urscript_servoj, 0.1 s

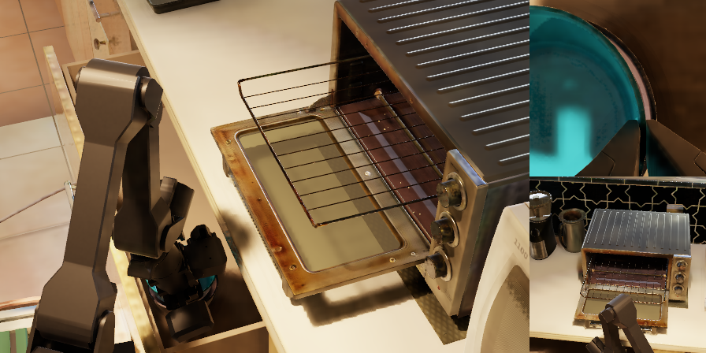R joints 61 130 31 32 6 55, 165 258 -152, 28 29 -91, 11 -96 -27, 2. Camera 73 -652 902, 17 73 -67, 97 -23 0
servoj([1.0598, 2.2750, 0.5480, 0.5600, 0.1105, 0.9651])
rq_move(250)

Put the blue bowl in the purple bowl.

servoj([1.0596, 2.3371, 0.5606, 0.6134, 0.1066, 0.9646])
rq_move(255)
